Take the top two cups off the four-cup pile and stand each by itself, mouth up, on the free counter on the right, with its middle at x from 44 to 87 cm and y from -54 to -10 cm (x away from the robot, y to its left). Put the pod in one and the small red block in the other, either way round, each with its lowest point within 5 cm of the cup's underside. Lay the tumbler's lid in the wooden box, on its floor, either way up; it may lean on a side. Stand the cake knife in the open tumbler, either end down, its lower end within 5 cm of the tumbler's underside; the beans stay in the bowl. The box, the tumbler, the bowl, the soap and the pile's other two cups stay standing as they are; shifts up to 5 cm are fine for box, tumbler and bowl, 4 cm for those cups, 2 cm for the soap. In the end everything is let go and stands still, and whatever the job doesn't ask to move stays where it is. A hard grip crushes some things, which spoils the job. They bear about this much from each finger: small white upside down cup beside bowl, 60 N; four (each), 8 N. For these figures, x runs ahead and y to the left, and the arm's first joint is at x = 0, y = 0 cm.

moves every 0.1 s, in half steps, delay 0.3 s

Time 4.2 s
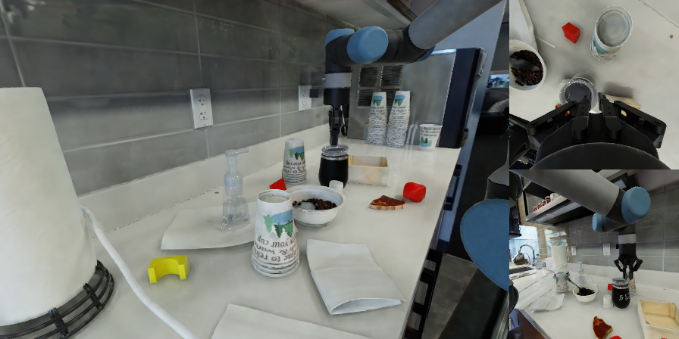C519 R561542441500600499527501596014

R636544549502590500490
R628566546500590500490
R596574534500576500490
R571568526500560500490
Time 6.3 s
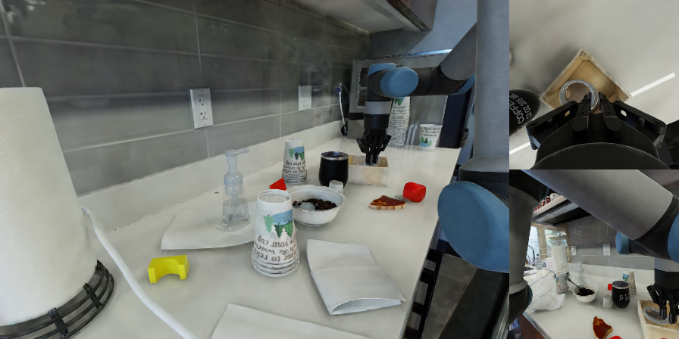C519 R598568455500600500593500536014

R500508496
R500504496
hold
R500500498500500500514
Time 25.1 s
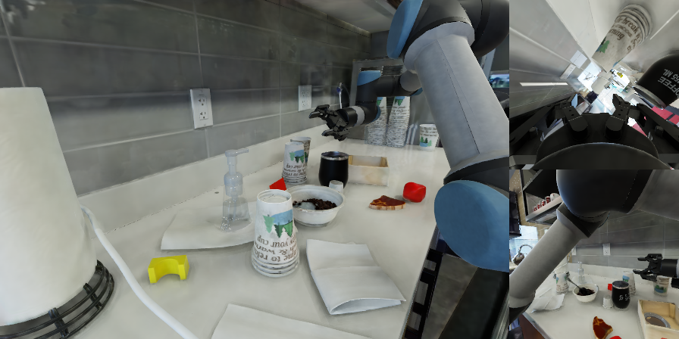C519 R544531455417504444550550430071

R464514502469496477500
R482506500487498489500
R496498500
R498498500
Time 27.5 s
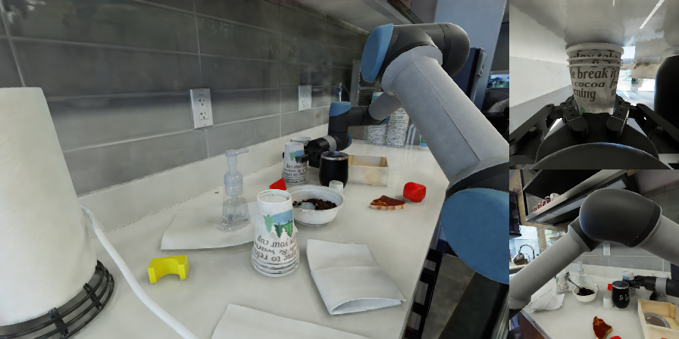C519 R527558453421505439561500421071

R500506498
R500506498
R500504498
R500504498
R500504498
R500504498
R500504498
R500504498
R500504498
R500494498
R500482498
R500448498
R500420500
R500390502
R500378502
R500384500
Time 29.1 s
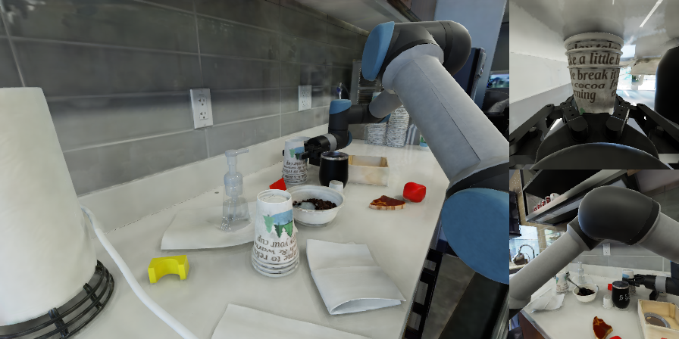C519 R527552452421504439561499421071

R500398500
R500440500
R500470500
R500492498
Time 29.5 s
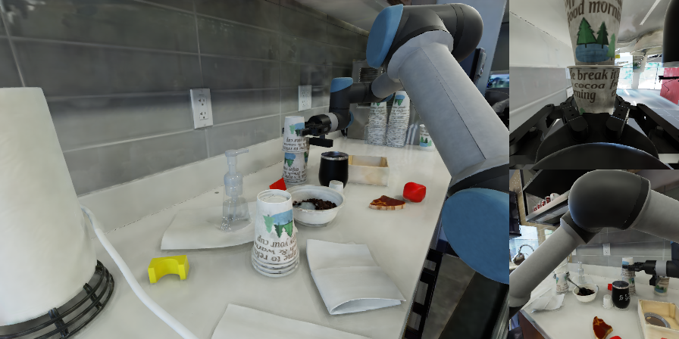C519 R527532452421504439561499421071

R500492498
R500496500
hold
hold
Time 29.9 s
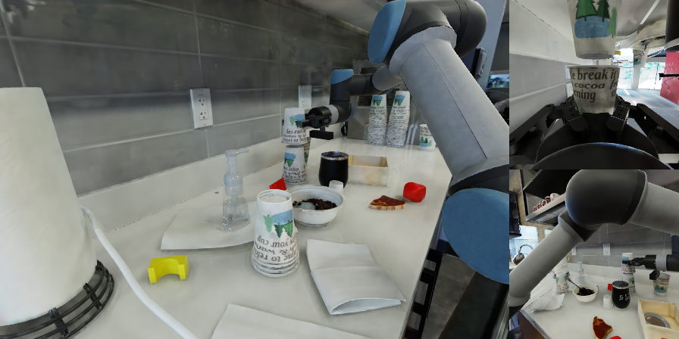C519 R527529452421504439561499421071

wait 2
R504496502507500505500
R507492505511500509500
R518482514526502521500
R525474523539504528500
R542478538559506542500
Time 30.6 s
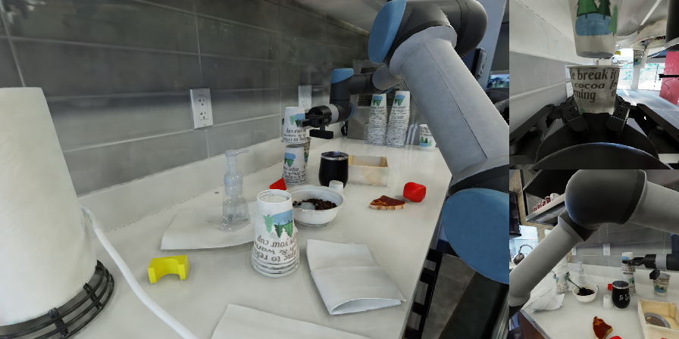C519 R528528453421504439561506421071

R554482548570506549500
R569502561587508559500
R573518564596508564500
R576538566602508565500
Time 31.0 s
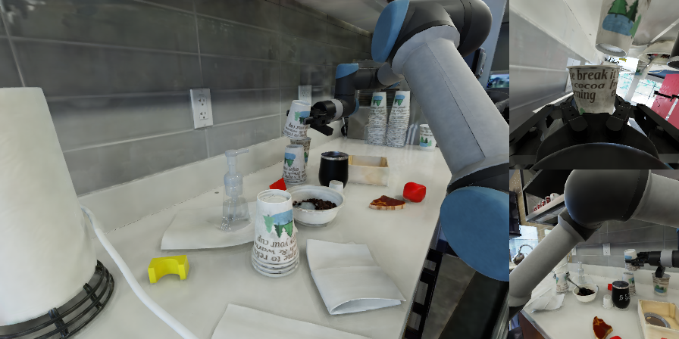C519 R534524458418505443553543427071

R571546565601508561500
R569558561603510559500
R567562559603510557500
R565568557605508555500
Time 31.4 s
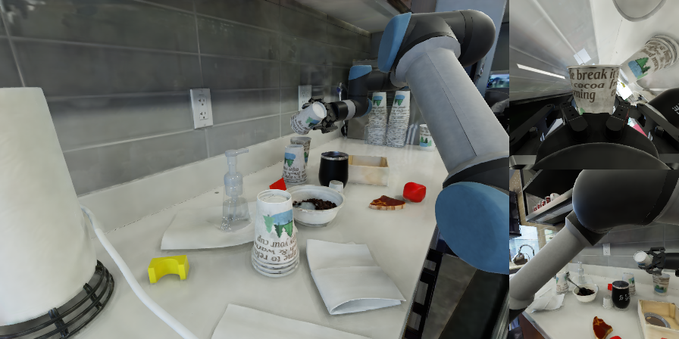C519 R547528469414504450522593471071

R562572556606508553500
R560576554608508551500
R558578552610510548500
R554578548607510545500
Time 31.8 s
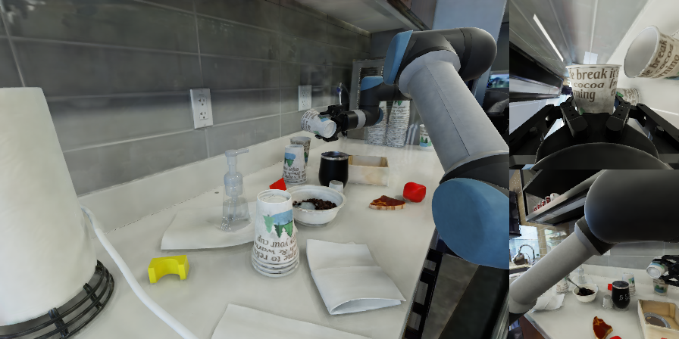C519 R558539479410504457487592536071

R551578545605510543500
R544572537590508534500
R538564532577508528500
R524558519548506517500
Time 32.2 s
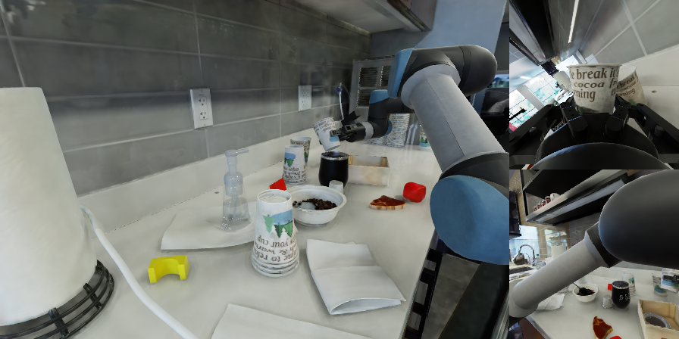C519 R567552488406504465469541586071

R516556514529504511500
R509546507510502503500
R506538503
R504522502
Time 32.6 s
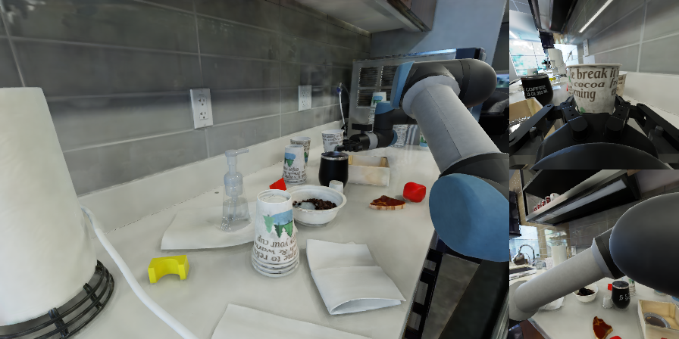C519 R572563492405503469469502595071

R504512502
R504506502
R504508502
R504508502
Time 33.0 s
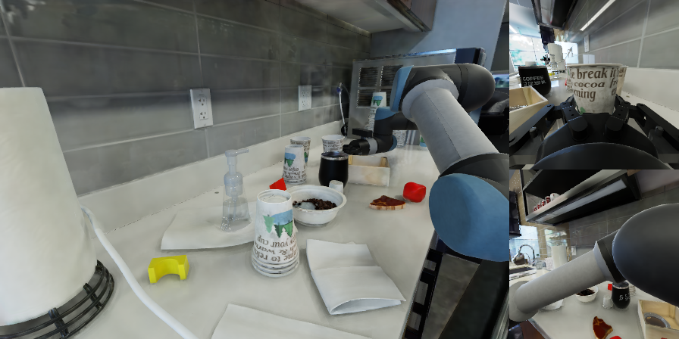C519 R572566492405504470470500595071

R504506502
R502504502
R502504500
hold
hold
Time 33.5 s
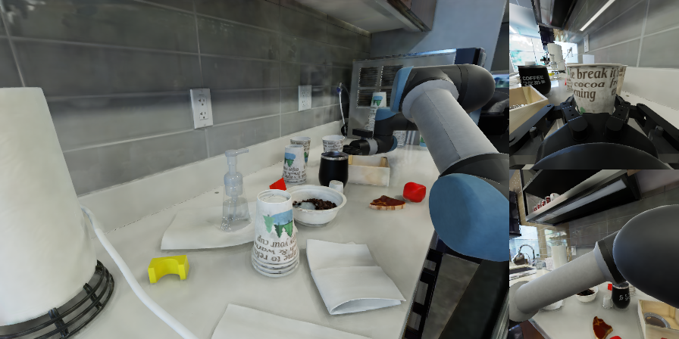C519 R572567492405504470470500595071

hold
hold
R500500500500500500514
R502500500500500500514
R502500500500500500513
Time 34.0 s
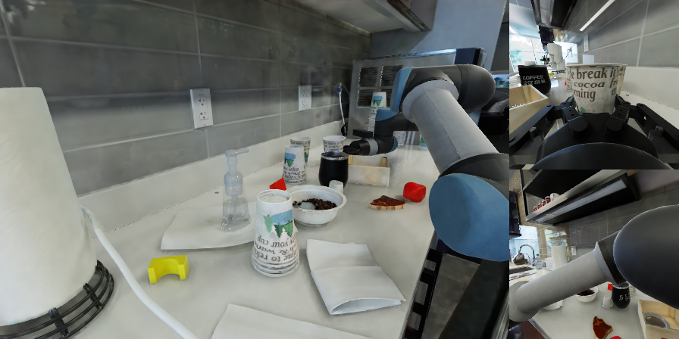C519 R572567492405504470470500595071

hold
hold
hold
R529492511
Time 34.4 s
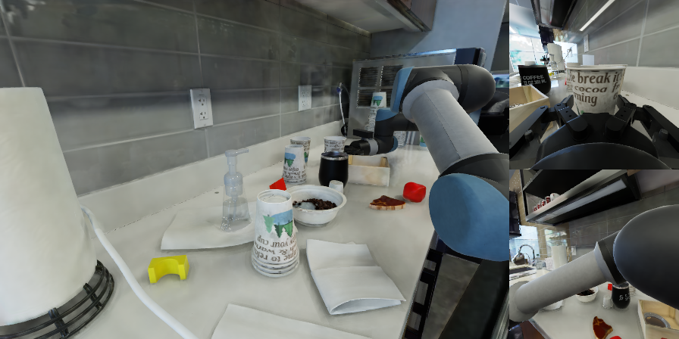C519 R573567492405504470470500595085

R559484520
R573464524
R567450521
R544408513
R525378507
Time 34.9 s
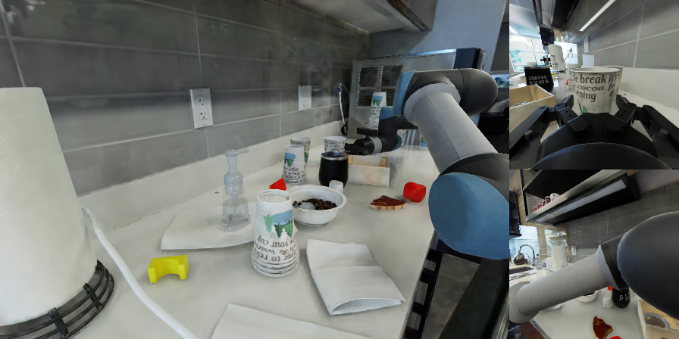C519 R581564495405504470470500595085

R502362482511486495500
R492366463523472487500
R471400417543446473469
R455428384558432463469
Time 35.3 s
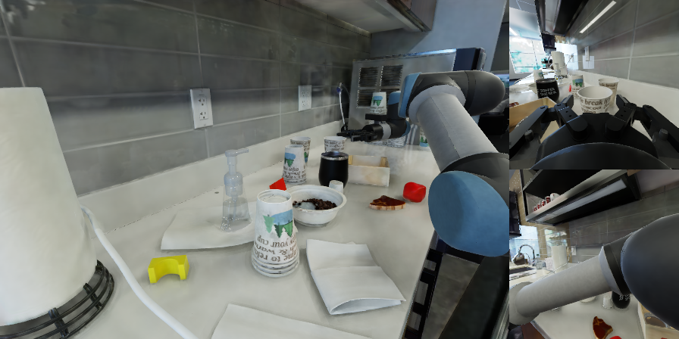C519 R586543495406506466466498594085

R447458361567426454471
R446464359569432454487
R445478361571440452500
R445484365573444454500
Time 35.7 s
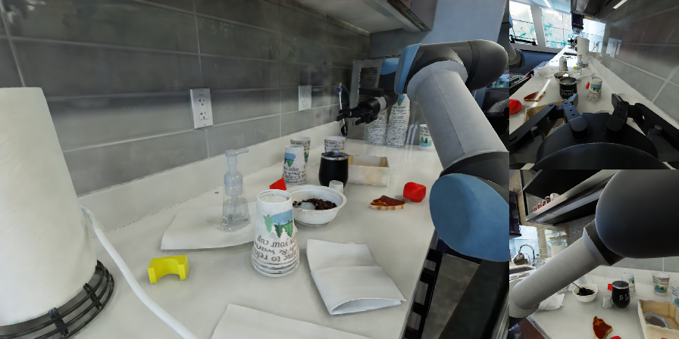C519 R579531474432543441429481568054

R445494369575452454500
R448500373576458457500
R448512377578468461500
R451522381579472465500
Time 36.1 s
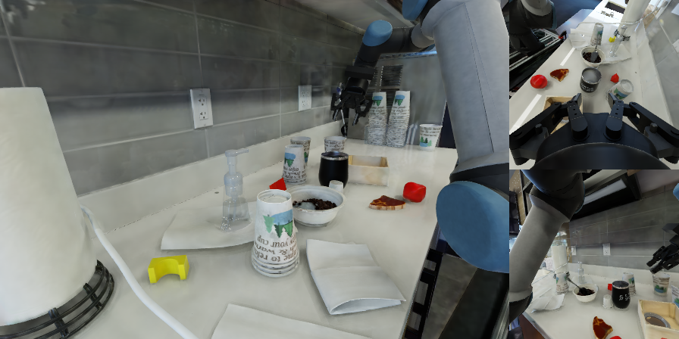C519 R571530453466580450407482533054

R451540387577480469500
R454550392576484474500
R460582408551492486500
R465602419527496493500
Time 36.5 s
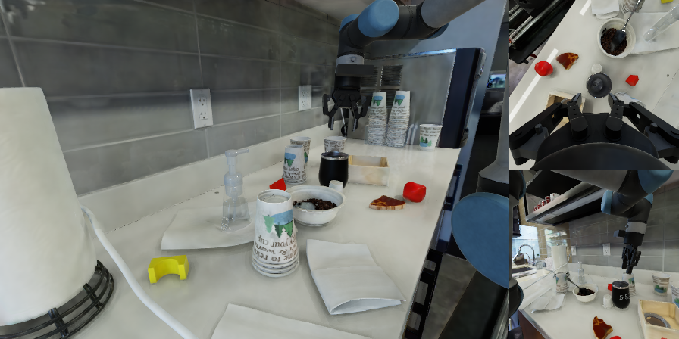C519 R561537428496600498400496507054

R476604450506500499500
R485588471
R495550490
R497520494
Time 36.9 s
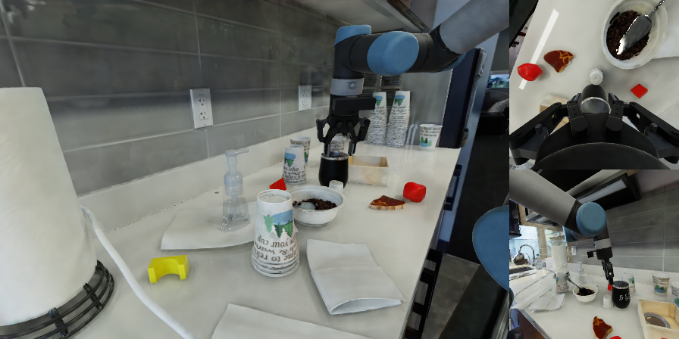C519 R555552416501599516400500505054

hold
hold
hold
R498518498
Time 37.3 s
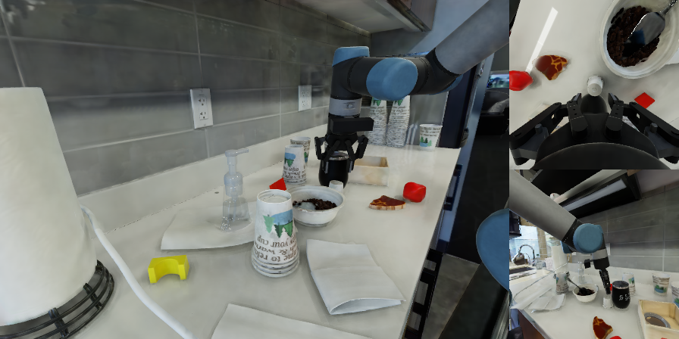C519 R555559415501599515400500505054

R500538496
R500546496
R500542498
R500532500
R500526498
R500512498
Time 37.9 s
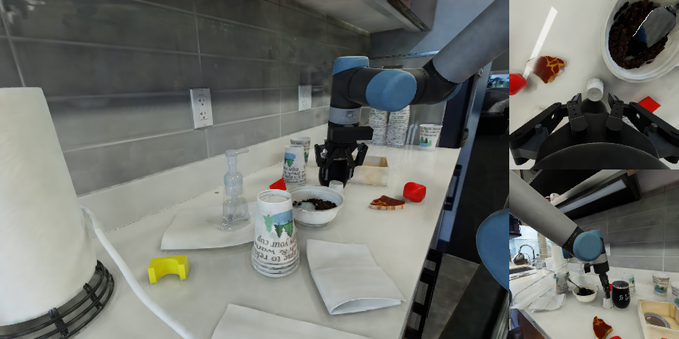C519 R555566415501599516400500505054

R500506498
hold
hold
R500500500500500500463
